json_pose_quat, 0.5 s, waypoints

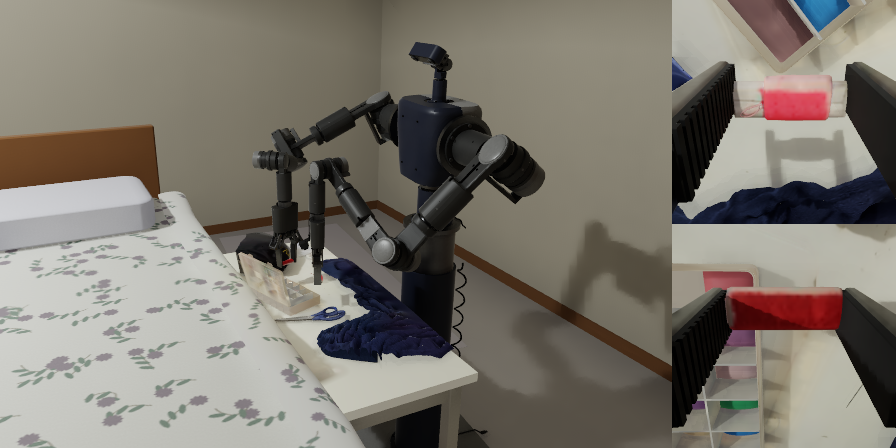R 464 -109 78, 0 1 -100, -92 -40 0, 50. L 416 62 88, 0 -1 -100, -29 -96 1, 50. Camera 948 1676 879, -32 -88 -34, -94 34 0
{"right": {"position": [0.464, -0.109, 0.078], "rotation": [0.004, -0.837, 0.548, 0.003], "gripper": 0.050}, "left": {"position": [0.416, 0.062, 0.088], "rotation": [0.004, 0.989, -0.148, 0.002], "gripper": 0.050}}

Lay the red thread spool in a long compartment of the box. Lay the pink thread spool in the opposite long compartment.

{"right": {"position": [0.462, -0.109, 0.075], "rotation": [0.002, -0.837, 0.548, 0.004], "gripper": 0.040}, "left": {"position": [0.445, 0.063, 0.070], "rotation": [0.002, 0.903, -0.429, -0.001], "gripper": 0.040}}
